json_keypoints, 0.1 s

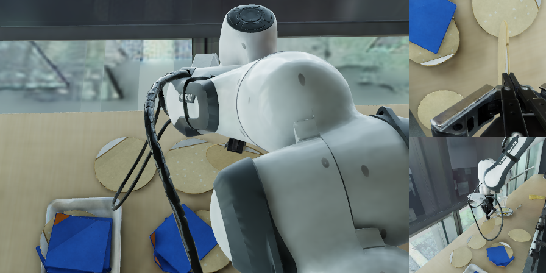R 638 119 158, 0 0 -100, 96 -26 0, 3. Camera -10 190 1211, 53 0 -85, -1 -100 0
{"arm": {"points": [638.2, 118.7, 278.4, 627.1, 122.3, 158.4, 649.3, 116.2, 158.4]}}

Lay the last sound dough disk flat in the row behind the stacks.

{"arm": {"points": [637.4, 118.3, 280.4, 626.4, 122.1, 160.4, 648.6, 115.9, 160.4]}}
